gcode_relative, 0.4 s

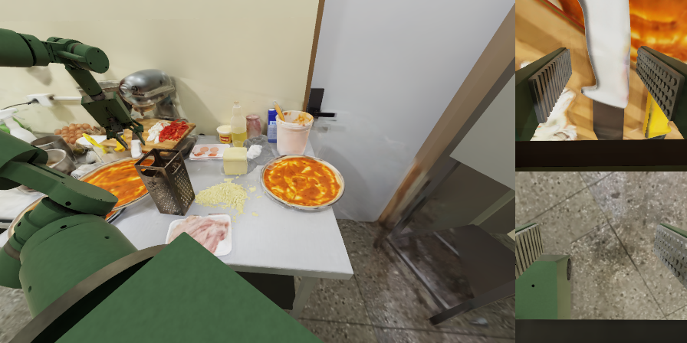R 371 -435 -85, 30 -1 -95, 1 -100 1, 85. L 331 817 152, 22 24 -94, -85 53 -6, 55. Base. Head 35 38. Camera 99 34 504, 64 45 -62, 57 -82 -1

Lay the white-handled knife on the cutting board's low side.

T2 G91 G1 X-2.7 Y-0.6 Z21.7 A0.0 B0.0 C0.0 S85.2
